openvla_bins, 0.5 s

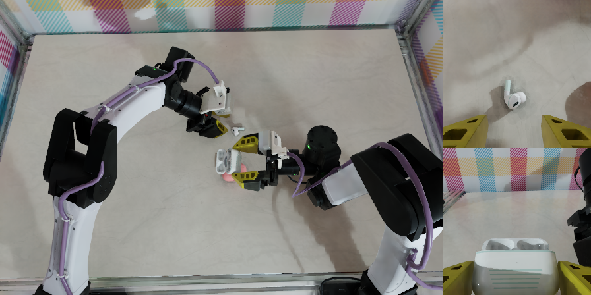R 34 32 764, -100 -1 9, 5 -90 43, 60. L 6 -63 872, 76 34 56, -9 90 -43, 39. Camera 812, -1 -42 -91

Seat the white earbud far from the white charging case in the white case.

128 128 128 128 128 128 52 136 130 136 128 132 137 110
